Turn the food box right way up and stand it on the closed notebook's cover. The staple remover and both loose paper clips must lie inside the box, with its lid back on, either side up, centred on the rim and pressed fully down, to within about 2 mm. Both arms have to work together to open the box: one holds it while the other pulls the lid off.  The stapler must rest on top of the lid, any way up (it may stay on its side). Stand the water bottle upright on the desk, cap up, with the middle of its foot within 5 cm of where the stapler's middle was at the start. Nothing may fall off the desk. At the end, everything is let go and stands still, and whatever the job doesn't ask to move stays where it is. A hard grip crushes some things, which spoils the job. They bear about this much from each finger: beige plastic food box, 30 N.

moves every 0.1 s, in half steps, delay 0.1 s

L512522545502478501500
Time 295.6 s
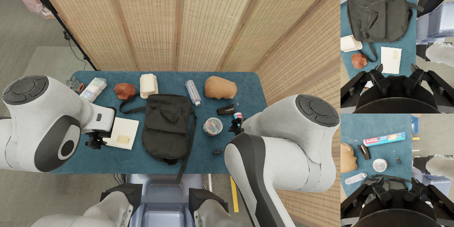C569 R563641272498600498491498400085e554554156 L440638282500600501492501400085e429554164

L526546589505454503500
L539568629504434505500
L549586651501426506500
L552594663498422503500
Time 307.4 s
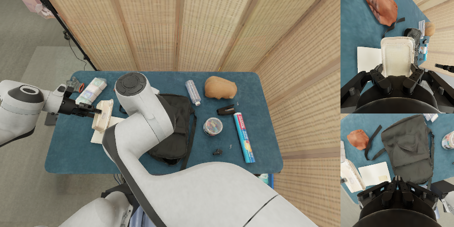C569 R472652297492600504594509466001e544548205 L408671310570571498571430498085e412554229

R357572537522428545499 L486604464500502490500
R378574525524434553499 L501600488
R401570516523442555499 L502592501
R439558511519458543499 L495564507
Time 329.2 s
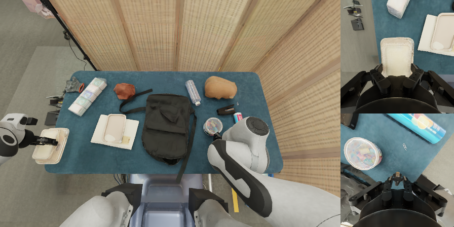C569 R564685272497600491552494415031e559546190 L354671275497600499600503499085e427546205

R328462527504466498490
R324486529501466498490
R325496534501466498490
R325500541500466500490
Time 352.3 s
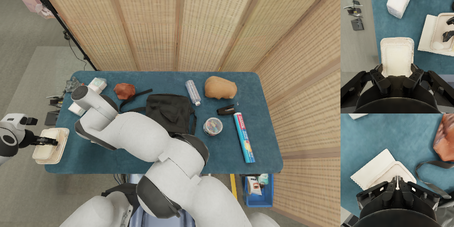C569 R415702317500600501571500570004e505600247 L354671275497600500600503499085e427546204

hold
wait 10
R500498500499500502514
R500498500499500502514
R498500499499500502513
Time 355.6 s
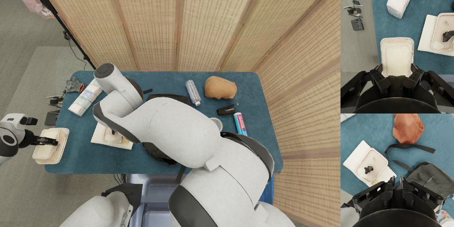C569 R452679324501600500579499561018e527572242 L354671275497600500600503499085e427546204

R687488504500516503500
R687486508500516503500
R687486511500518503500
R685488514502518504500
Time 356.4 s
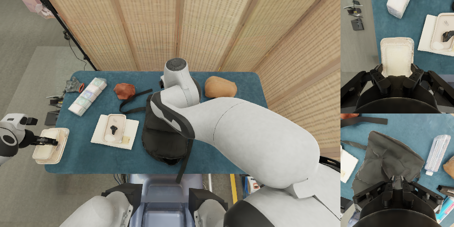C569 R512678329502600499590499544018e548558232 L354671275497600500600503499085e427546204

R675494525502516504500
R674496526502516504500
R675498529502516504500
R674500531502516504500
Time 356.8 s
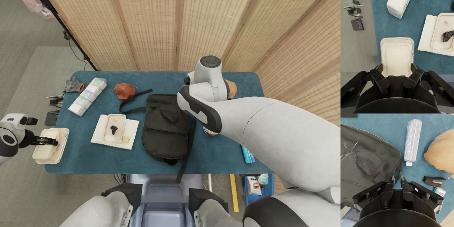C569 R541678331502600499594498535018e555556230 L354671275497600500600503499085e427546204

R674502533504518505500
R673504538504518505500
R673506545504516505500
R676508552502516504500
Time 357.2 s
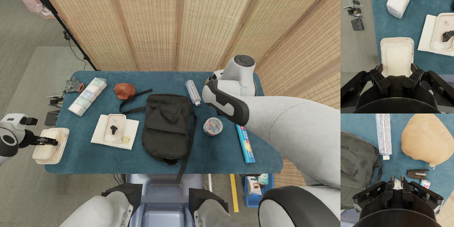C569 R570678332502600499597498525018e561557230 L354671275497600500600503499085e427546204

R677512557502516504500
R671524558499516504500
R668532556499514504500
R642554552498510506500
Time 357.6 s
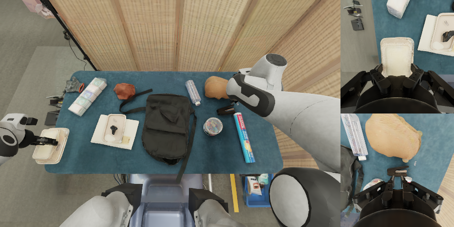C569 R598678336502600501599498515018e569560234 L354671275497600500600503499085e427546204

R619572549497508505500
R581594544497504505500
R554610542
R532602542
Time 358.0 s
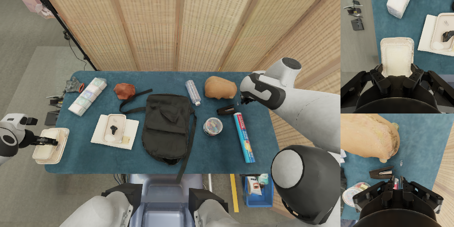C569 R615688338501600499600499509018e576567241 L354671275497600500600503499085e427546204

R523588540
R518554537
R516526536
R516508533
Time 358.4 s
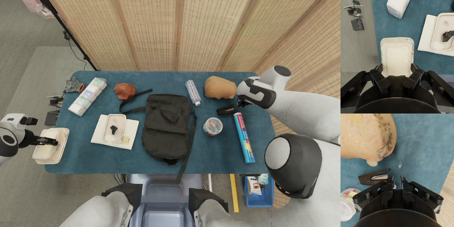C569 R617700339500600498600500509018e579574247 L354671275497600500600503499085e427546204

R514500532
R512502528
R512504525
R510506521
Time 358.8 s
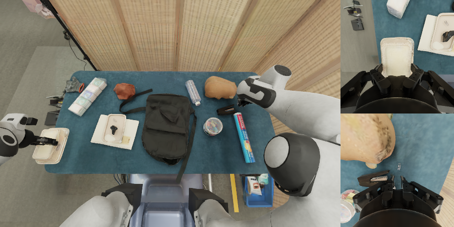C569 R618700340500600499600500510018e580575248 L354671275497600500600503499085e427546204

R509508516
R504506508
R500504503
hold
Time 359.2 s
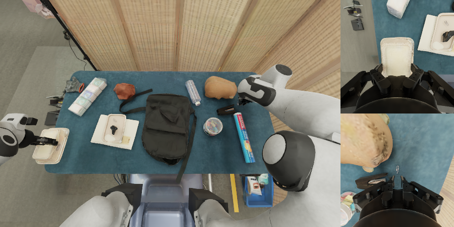C569 R619701343500600500599500510018e580577249 L354671275497600500600503499085e427546204

R497496498
R495494497
R496496495
R497496493
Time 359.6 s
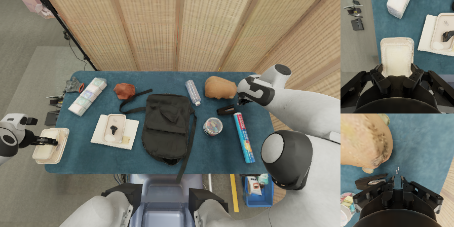C569 R619701343500600500599500511018e580577250 L354671275497600500600503499085e427546204

R499496494
R499496494
R499496494
R498496496
R498496496
R498496496
R497496498
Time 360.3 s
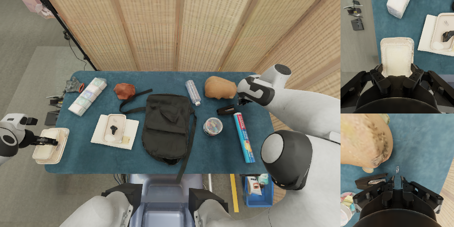C569 R619701343500600499599500510018e580577250 L354671275497600500600503499085e427546204

R497498498
R498498496
R498500496
hold
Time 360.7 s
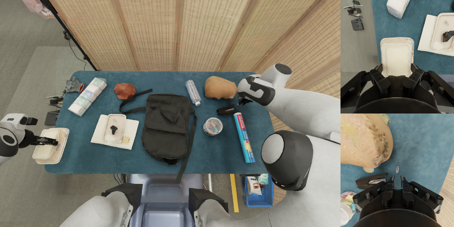C569 R619700343500600499599500510018e580577249 L354671275497600500600503499085e427546204

hold
hold
hold
hold
hold
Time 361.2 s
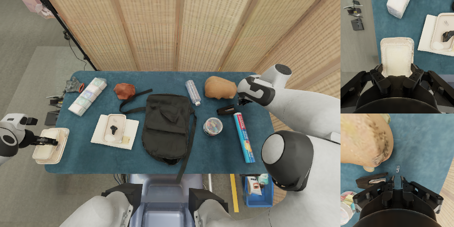C569 R619701342500600499599500510018e580577249 L354671275497600500600503499085e427546204

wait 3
R497516518
R494530533
R496542534
R499554533
R504546529
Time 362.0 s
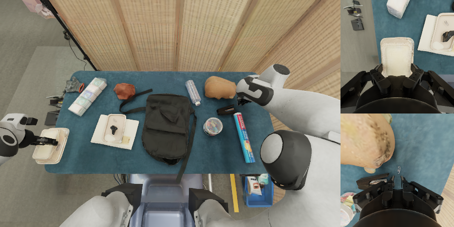C569 R618702343499600499599501510018e580577250 L354671275497600500600503499085e427546204

R508536527
R511524527
R511514527
R511512527
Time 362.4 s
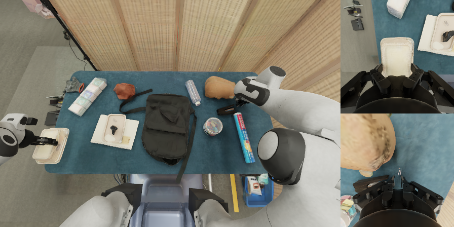C569 R617706343499600498599501510018e580580252 L354671275497600500600503499085e427546204

R509512526
R507514522
R504512515
R501508508
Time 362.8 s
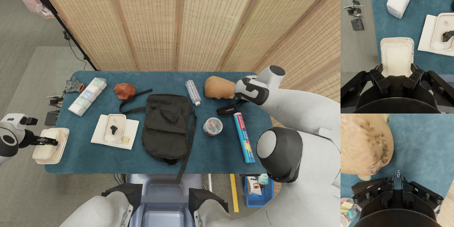C569 R618707346500600499599500510018e580581253 L354671275497600500600503499085e427546204

R502502504
hold
R501496498
R501496496
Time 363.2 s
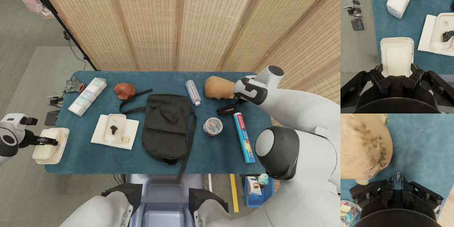C569 R618708347500600500599500510018e581583254 L354671275497600500600503499085e427546204

R499496494
R499496494
R499498494
R499498494
R499496494
R499498494
R499498494
R499496494
R499498494
R499498494
R499498494
R499498494
R500500497
R501504498
R502508501
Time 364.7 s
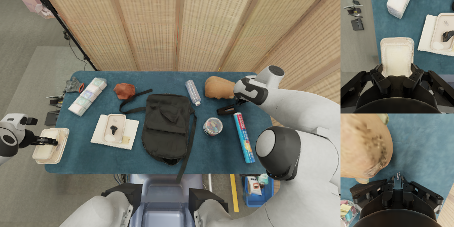C569 R618708347500600500599500510018e581583253 L354671275497600500600503499085e427546204

R500510503
R502512504
R503514507
R503516507
R503520507
R504522508
R503524509
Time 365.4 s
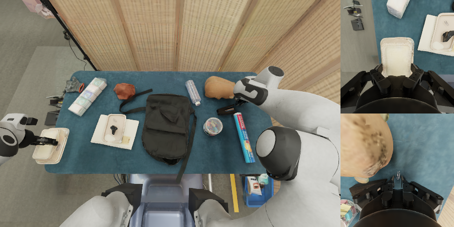C569 R618708346500600499599501510018e581583253 L354671275497600500600503499085e427546204

R505526511
R504526512
R505526513
R505526513
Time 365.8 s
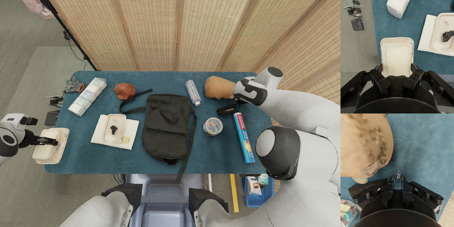C569 R618709345499600498599501510018e581583254 L354671275497600500600503499085e427546204

R500500500500500500500
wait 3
R500500500500500500482
R500500500500500500482
R500500500500500500484
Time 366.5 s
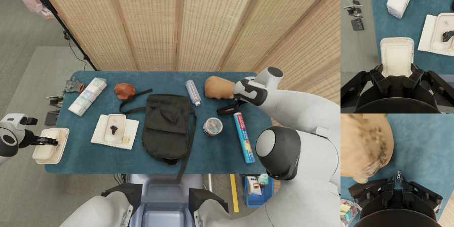C569 R618709345499600498599501510011e581583254 L354671275497600500600503499085e427546204

R500500500500500500494
hold
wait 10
R493460500
R487420498
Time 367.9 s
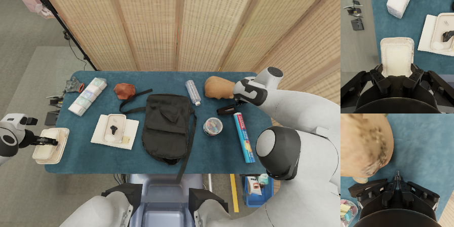C569 R618709345499600498599501510004e581582253 L354671275497600500600503499085e427546204

R467370494
R449332486499496502496
R402342476497486500496
R360368466497478500496
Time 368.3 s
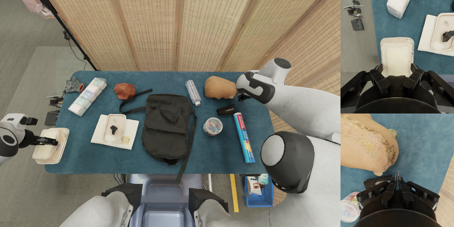C569 R614692347499600500599501512004e578575248 L354671275497600500600503499085e427546204

R323422457497472500496
R305464452496468499496
R302492448497466498496
R309500452498466499496
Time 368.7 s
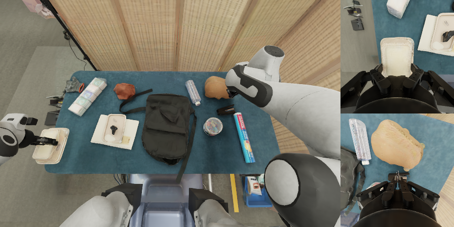C569 R588678343499600499597501526004e569563238 L354671275497600500600503499085e427546204

R314500459501466498496
R321496463503466500496
R320494468504466498496
R321492470504466498496
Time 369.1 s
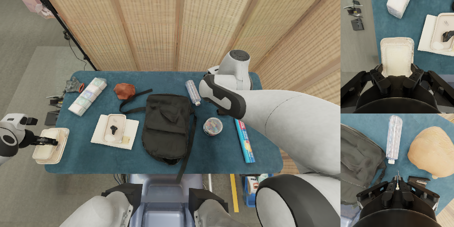C569 R557678337499600498590502544004e561559233 L354671275497600500600503499085e427546204

R320494472506464499496
R319496474504464501496
R319500476504466501496
R320502479503466500496
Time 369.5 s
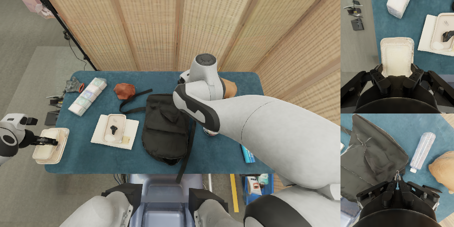C569 R528676331500600499580501560004e554557231 L354671275497600500600503499085e427546204

R318504481502466501496
R315508486502466501496
R310512492500466503496
R307516497499466502496
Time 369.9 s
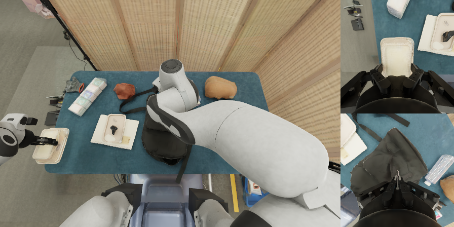C569 R500675325501600501567499574004e547558231 L354671275497600500600503499085e427546204

R304520498497466500496
R304522498496466499496
R301524498494466501496
R301524498494466501496
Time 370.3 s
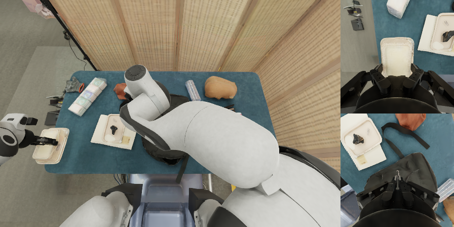C569 R471676320500600502551498586004e539562235 L354671275497600500600503499085e427546204

R305532501494468501496
R306538502494470498496
R327558504494474498496
R347576506494478498496
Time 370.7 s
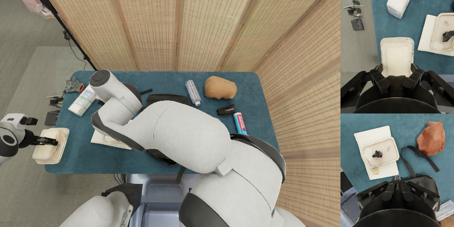C569 R443677316499600503535498594004e528571242 L354671275497600500600503499085e427546204

R387604512494486498496
R420624517494494498496
R449620521
R462608523
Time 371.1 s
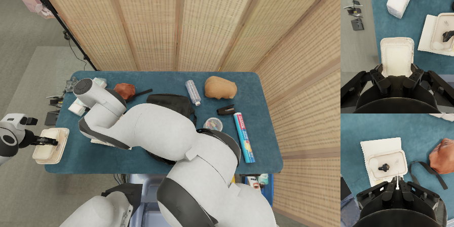C569 R427689314500600501527500596004e518584247 L354671275497600500600503499085e427546204

R471578524
R474552521
R477536518
R480528518
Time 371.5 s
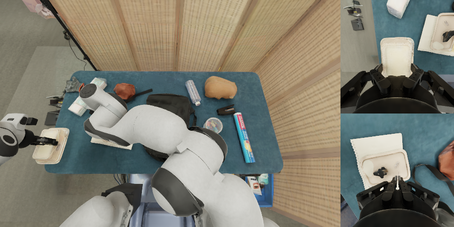C569 R425699315500600498528501596004e515591250 L354671275497600500600503499085e427546204

R481524516
R483524515
R484522513
R484522513
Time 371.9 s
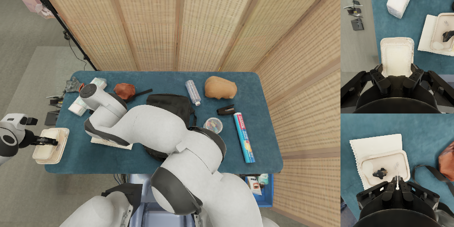C569 R425700315500600499528501596004e514592251 L354671275497600500600503499085e427546204

R485522514
R485522514
R485520511
R488514506
R492506504
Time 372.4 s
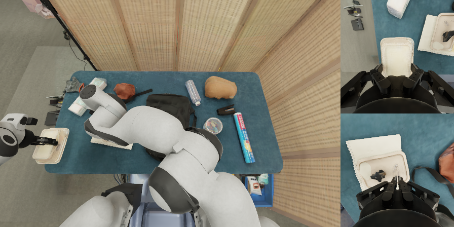C569 R424702316501600500528500596004e513594251 L354671275497600500600503499085e427546204

R498500503
R500496503
R503494500
R504496498
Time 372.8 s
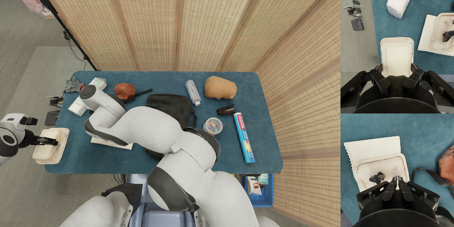C569 R423703317500600500528500596004e512596251 L354671275497600500600503499085e427546204

R503498495
R505498493
R503498495
R505498493
R505498493
R505498493
R505498493
R505498493
R503498495
R503496495
R502496497
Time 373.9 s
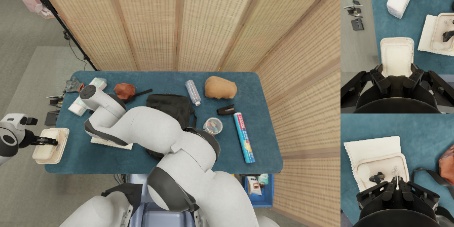C569 R423703317500600500528500596004e512596251 L354671275497600500600503499085e427546204

R504496498
R503496500
hold
hold
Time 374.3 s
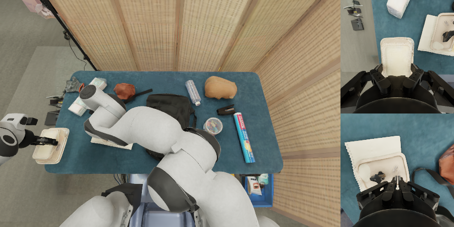C569 R423702317500600500528500596004e512595251 L354671275497600500600503499085e427546204

hold
hold
hold
R498500499500498500514
R498500499500498500514
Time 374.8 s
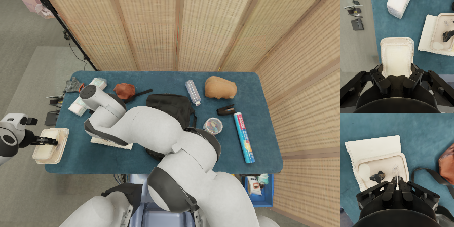C569 R423702317500600500528500596005e512595251 L354671275497600500600503499085e427546204

R498500499500500500513
R498500499500500500505
hold
hold
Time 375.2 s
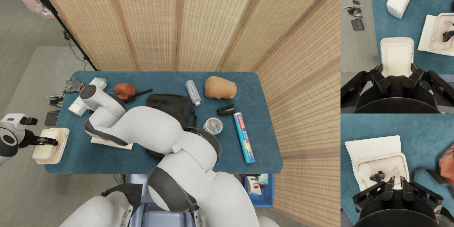C569 R423702317500600500527500596018e513595251 L354671275497600500600503499085e427546204

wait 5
R502464501
R504428501500502500500
R531390497500530500540
R561366493500558500540
R593368489500582500540
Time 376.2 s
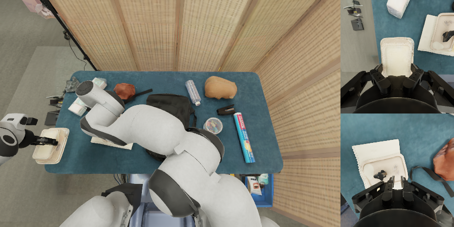C569 R423693317499600500534501594025e515590249 L354671275497600500600503499085e427546204

R614382484497596500540
R624406479493600510540
R625424478489602519539
R619442480486598534530
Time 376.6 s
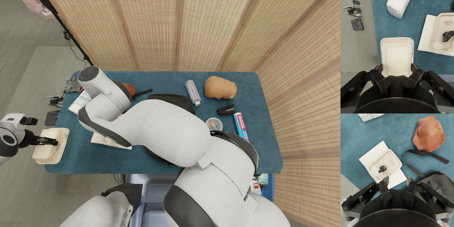C569 R436675316495600497572506570059e524574243 L354671275497600500600503499085e427546204

R612454483486596544522
R602466483486588551513 L541504514500502500500
R593472482488582552505 L584510527501504498500
R581478481491570548500 L626514539
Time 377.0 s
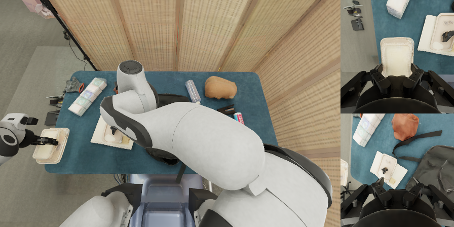C569 R450667315469595494591532528085e537562234 L355672276497600499600503498085e427546205

R572480484493560541500 L656516545503506500500
R557484488497546532500 L664512544503506500500
R543484494499536526500 L666508538504504501500
R528488498502524514500 L660506533504504501500
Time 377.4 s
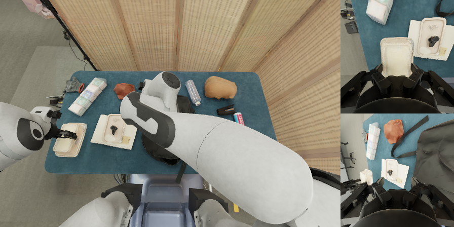C569 R460665313447585500585553498084e545555226 L376676285498600498600502494085e431546205

R515492503505514506500 L656506531
R508494506506508502500 L652506530503504500500
R501494508506504502500 L649508531
R503496509504504501500 L624518525503502500500
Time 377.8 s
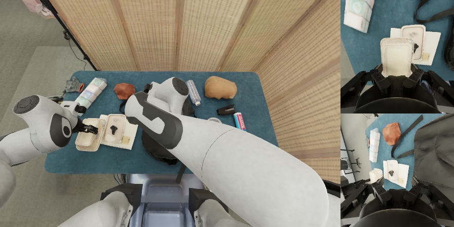C569 R462664311443582503582557491084e546554222 L399678292498600499600502491085e435546204

R504496512504504501500 L601530519
R505498511 L563550507
R503498507 L536566501
L517572497
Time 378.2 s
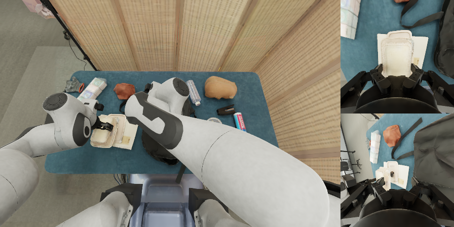C569 R462664312443582505581557491084e546553222 L414681296497600500599503489085e436547206

L508570496
L502550497
L500530497
L497512498
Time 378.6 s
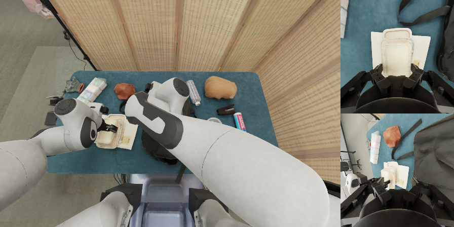C569 R462664313443582506581557491084e546553222 L416690295499600500600501490085e432547213

L494502498
L494498498
L495498497
L497500498
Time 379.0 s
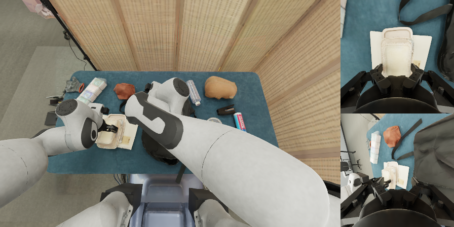C569 R462664313443582506581557491084e546553222 L415691295499600500600501490085e432547215

hold
hold
hold
hold
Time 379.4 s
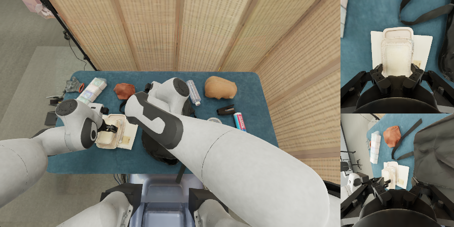C569 R462664313443582506581557491084e546553222 L415691295498600500600502490085e432547215

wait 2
L504500515
L509502533
L512504550500496500500
L513506565
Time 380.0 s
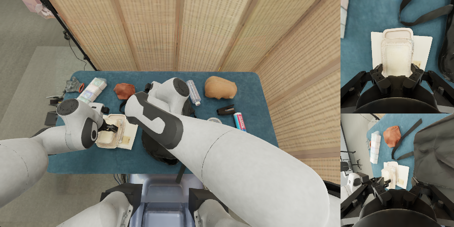C569 R462664313443582506581557491084e546553222 L416691297497600500600503491085e431548215

L512514560
L510522548
L507528532
L505532521
